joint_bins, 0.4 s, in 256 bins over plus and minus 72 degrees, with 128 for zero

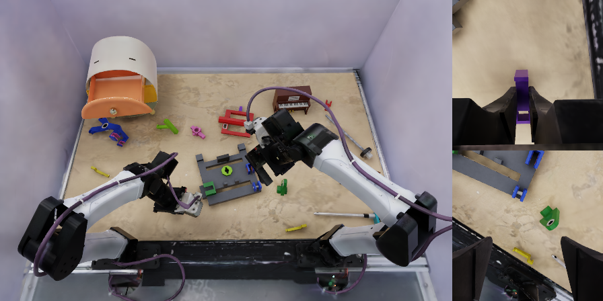R joints 40 76 70 -60 0 -1, 212 -127 180, 30 27 -91, 65 -76 -1, 84. L joints -31 72 34 -44 26 73, 142 168 34, -12 -44 -89, -96 27 0, 14. Camera -162 13 966, 49 -1 -87, -1 -100 0

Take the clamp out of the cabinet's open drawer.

128 128 128 128 128 128 236 129 130 125 134 129 129 0
